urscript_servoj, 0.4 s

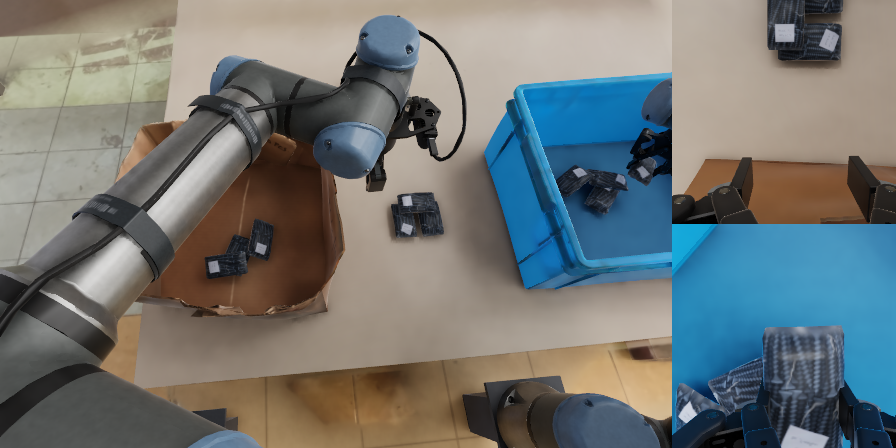R joints -115 -116 -93 -61 91 18, 511 -729 101, -1 1 -100, -69 -72 0, 43. L joints -117 -108 -88 -72 89 61, 486 -54 217, 2 -3 -100, -100 -2 -2, 65. Camera 119 55 835, 39 -5 -92, -9 -100 2
servoj([-2.0018, -2.0307, -1.6275, -1.0662, 1.5806, 0.3171]) # right
rq_move(130) # right
servoj([-2.0436, -1.8824, -1.5338, -1.2635, 1.5521, 1.0663]) # left
rq_move(65) # left

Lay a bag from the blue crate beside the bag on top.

rq_move(248) # right
servoj([-1.9067, -1.5915, -1.6556, -1.4453, 1.5701, 1.1847]) # left
rq_move(66) # left
